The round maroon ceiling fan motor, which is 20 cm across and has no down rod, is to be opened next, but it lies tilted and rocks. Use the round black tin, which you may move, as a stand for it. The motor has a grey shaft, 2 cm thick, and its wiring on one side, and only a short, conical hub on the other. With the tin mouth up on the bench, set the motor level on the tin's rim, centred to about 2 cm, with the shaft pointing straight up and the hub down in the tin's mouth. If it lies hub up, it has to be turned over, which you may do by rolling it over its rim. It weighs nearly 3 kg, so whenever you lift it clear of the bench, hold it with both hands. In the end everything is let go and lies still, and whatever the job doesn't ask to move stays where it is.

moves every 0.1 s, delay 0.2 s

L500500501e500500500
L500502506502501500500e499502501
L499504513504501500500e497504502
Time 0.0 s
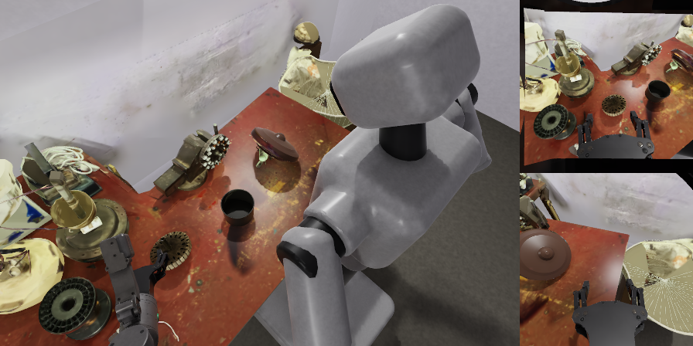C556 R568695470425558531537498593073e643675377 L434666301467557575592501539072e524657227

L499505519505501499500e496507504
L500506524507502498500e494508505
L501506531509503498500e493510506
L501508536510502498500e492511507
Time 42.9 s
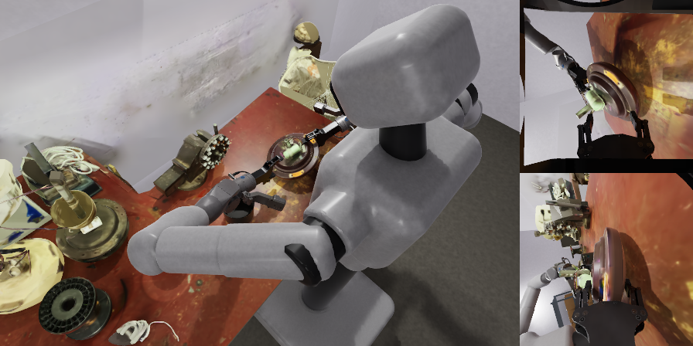C556 R538730428416536460533593515065e641662407 L513723403563538568469592477072e450645300

R516510502
R514511501
R513510500500500499500
R512510500
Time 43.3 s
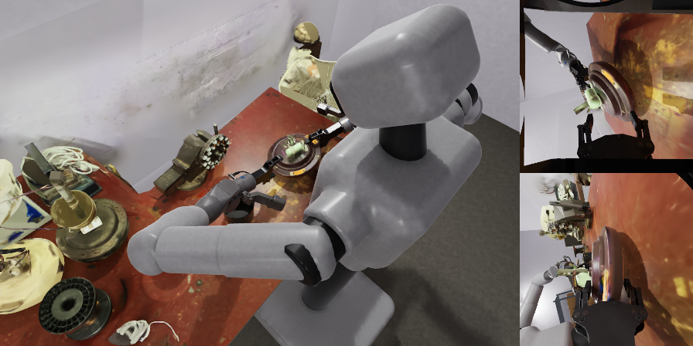C556 R541731429414532460529595514065e641661409 L513723403563538568469592477072e450645300

R510509500
R509508500501500499500
R509508499
R509508499e499496505
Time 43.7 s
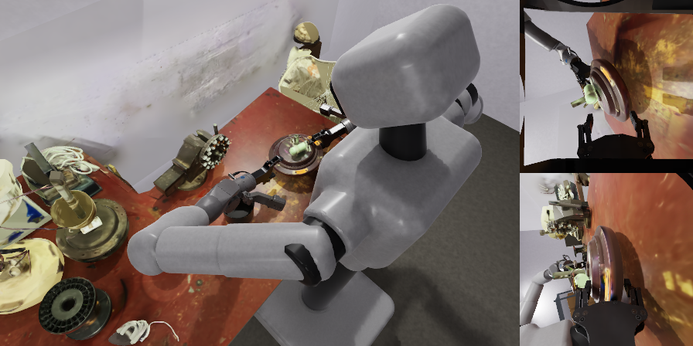C556 R544732430414532460528595514065e641660409 L513723403563538568469592477072e450645300

R508507499500499500500e499496505
R505506500
R502504501
R501502500
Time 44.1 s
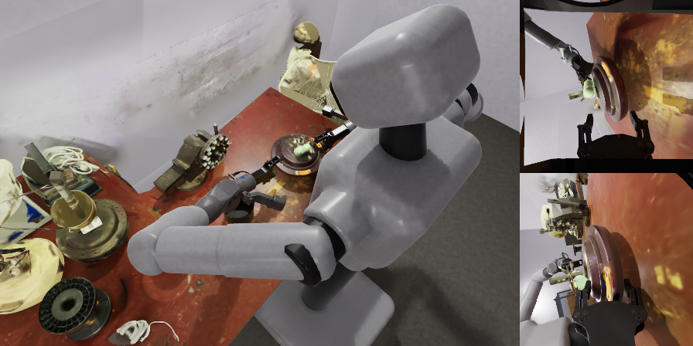C556 R546734429414531460528595514065e641660410 L513723403563538568469592477072e450646300

R502503499
R502503499
R502503499
R502502499
R501502499
R501502500
R501502500
R501502499
R501502499
R501502499
R501502499
R501502499 L500505504501502500500
R501502498 L500509508502504500500
R501502498 L501512509502505499500
R502502498 L500512509501505499500
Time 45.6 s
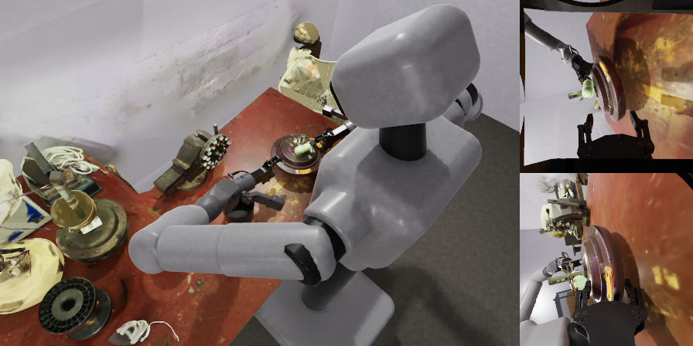C556 R546734430414531460528595514065e640660410 L512724404564537567469592478072e451646302

R502502498 L500512509501505500500
R502502498 L500512510502505500500
R501501498 L501513509501504500500
R501501498 L500509506
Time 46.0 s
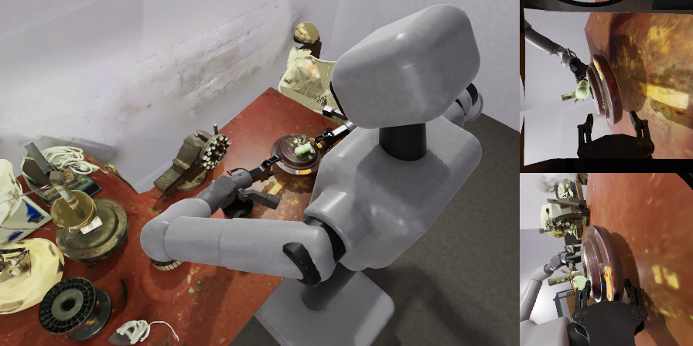C556 R547734429414531460528595515065e640660410 L512729408569535563468593483072e454650308

R501501498 L506505505
R501501498 L510503507
R501501498 L512502508
L510502508
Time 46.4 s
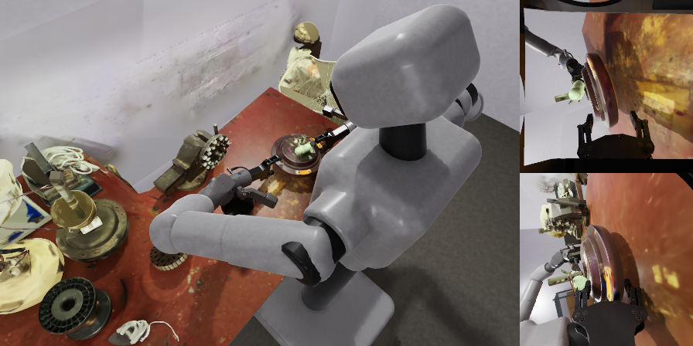C556 R547734429414531460528595515065e641659410 L513732411571535561467593484072e456652313

L509502507
L508502507
L507502507
L507502506
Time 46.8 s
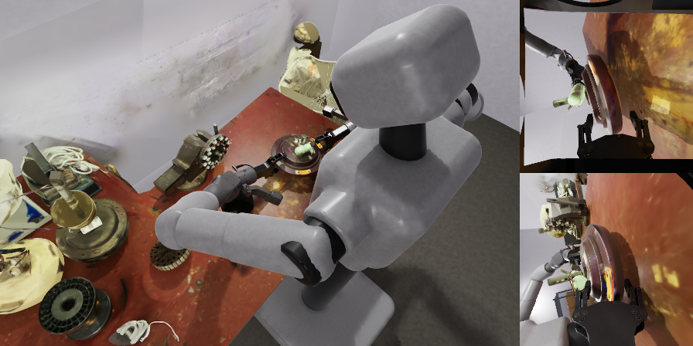C556 R547734429414531460528595515065e641659410 L517732413571535561467593484072e458653315

L506501505
L506501505
L505501504
L504501503
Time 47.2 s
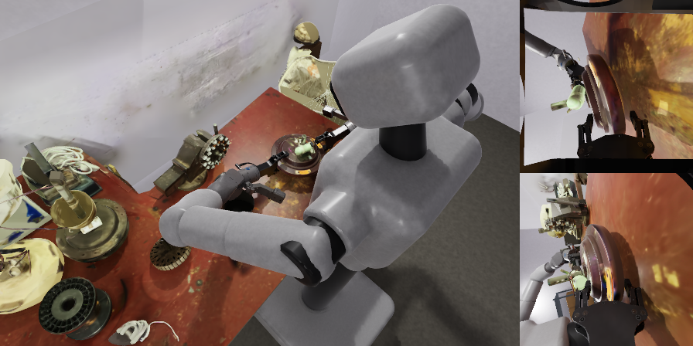C556 R547734429414531460528595515065e641659410 L519733416571535561467593484072e460654317

R499501499 L502501502
R497500498 L502500502
R496499498500500499500e501496503 L502500501
R496500498e501496503 L502499501
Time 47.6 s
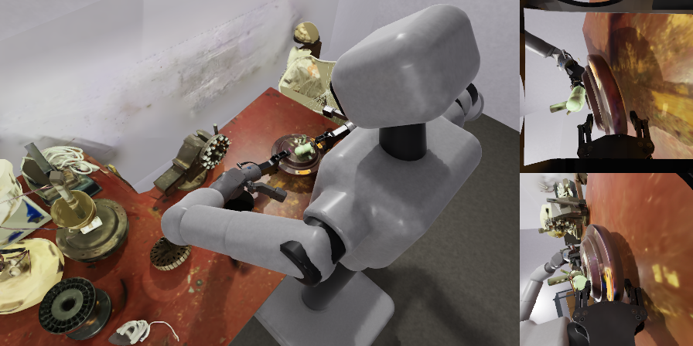C556 R547734429414531460528595515065e641659410 L520733416571535561467593484072e460655318

R498501498 L502499501
R498501499 L502499501
R498501499 L502499501
R497501499 L502499501
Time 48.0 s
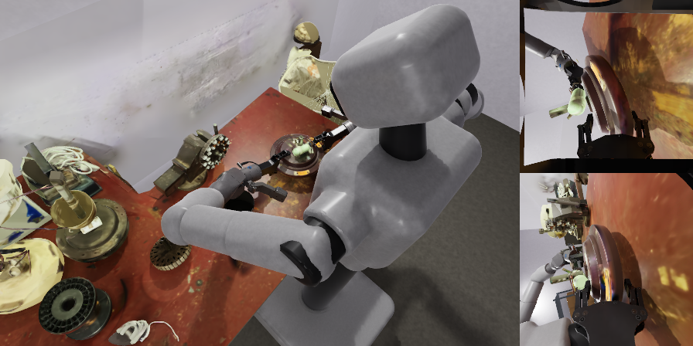C556 R545733428414531460528595514066e641658411 L520733417571535561467593484072e460655318

R497501499501500498500 L502499501
R497501499 L502499501
R498501498 L502498501
R498500499 L502498501
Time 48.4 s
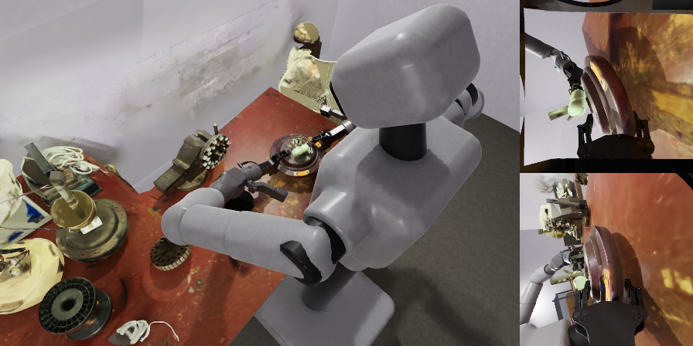C556 R544733428414533460529595515066e641658411 L521733417571536561467593484072e460655318

R497499499 L501499501
R497499499 L501498501
R498499499 L501498501
R498499499
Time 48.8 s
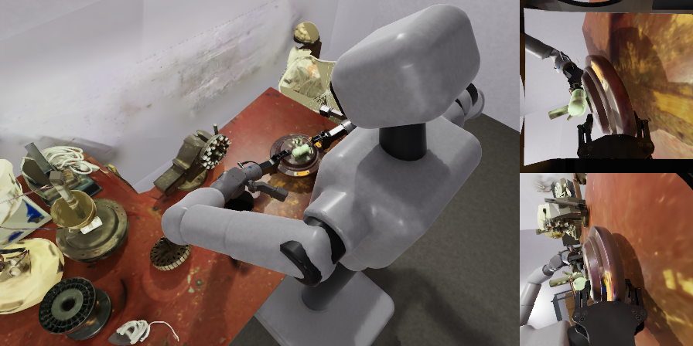C556 R543733428415534460530594515066e641658411 L521733417571536561467593484072e460655318

R498499499
R499499499
hold
hold
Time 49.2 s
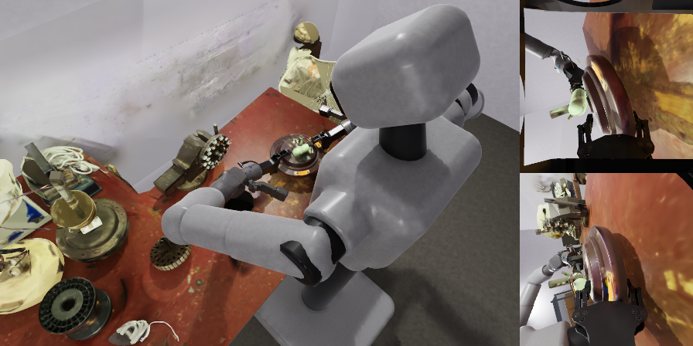C556 R543733428415534460530594515065e641658411 L521732417571535561467593484072e460655318

hold
R499499500500500500480 L500500500501501500473
R499498500500500499480 L500500500501501499473
R499497500500500499481 L501498501501500498480
R500497500 L502497500501500498480
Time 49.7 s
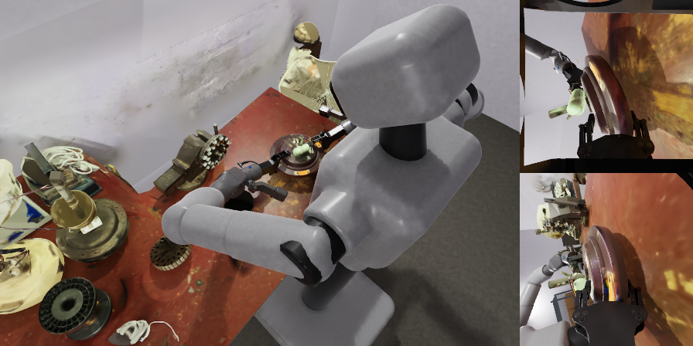C556 R543733428415534460530594515065e641658411 L521733417571536561467593484066e460655318

R500494500501500499490 L502495501501500498480
R499492501 L501492501
R498487501 L500488502
R496484503 L499484503
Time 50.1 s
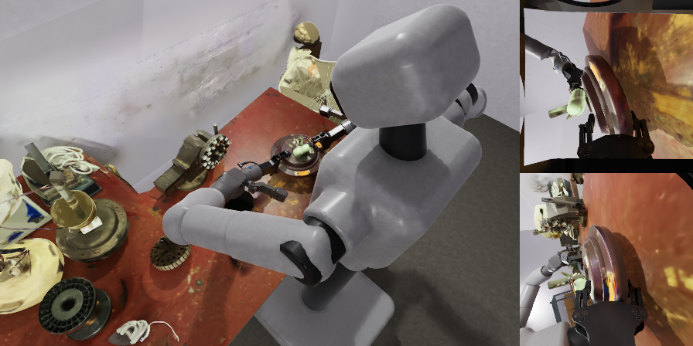C556 R544733427416536460533593516065e642657411 L521733416572535561468593484066e460655318

R496480504 L498480505
R496478505 L498478505
R496483505 L498483505
R496490504 L498490505
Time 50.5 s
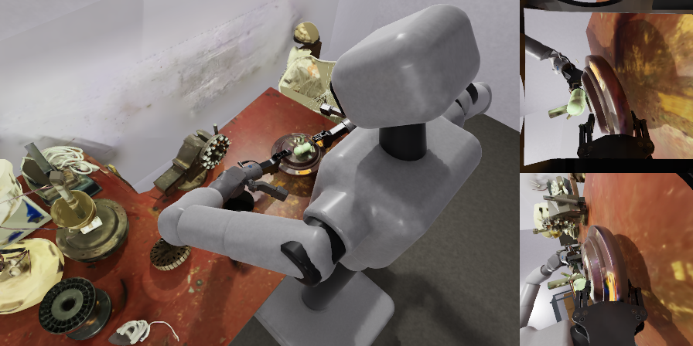C556 R544729426416537460534593516065e644654411 L521729416572535560468593483066e459653317

R496493504 L498493505
R496493504 L498493505
R496493504 L498493505
R496493504 L498493505
R496494504 L499494504
R497495503 L499495503
